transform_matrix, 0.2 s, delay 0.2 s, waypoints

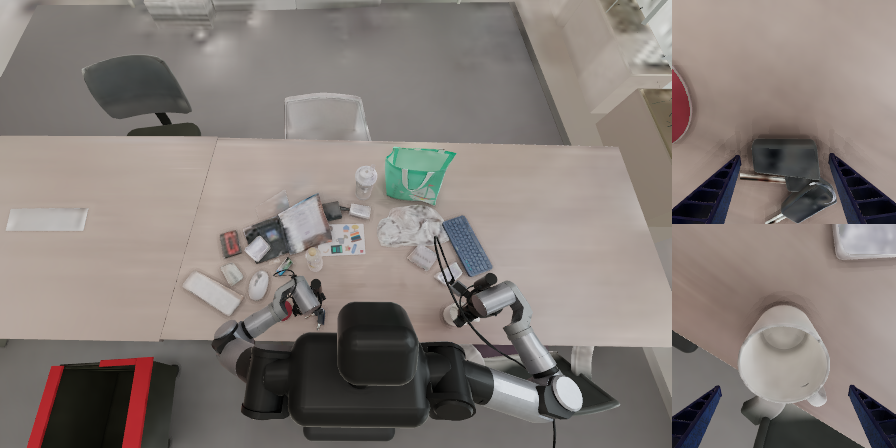R 181 -433 148, 0 0 -100, 61 -79 0, 103. L 211 157 18, 0 0 -100, 50 -87 0, 74. Camera 66 55 1358, 36 0 -93, 0 -100 0
right matrix: 0.789 0.614 -0.001 0.181 0.614 -0.789 0.000 -0.433 -0.001 -0.001 -1.000 0.148; gripper: 0.103
left matrix: 0.866 0.501 0.003 0.211 0.501 -0.866 0.000 0.157 0.002 0.001 -1.000 0.018; gripper: 0.074

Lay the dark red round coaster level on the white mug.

right matrix: 0.792 0.610 -0.005 0.181 0.610 -0.792 0.001 -0.433 -0.004 -0.004 -1.000 0.132
left matrix: 0.865 0.503 -0.003 0.211 0.503 -0.865 -0.007 0.164 -0.006 0.005 -1.000 0.040; gripper: 0.103
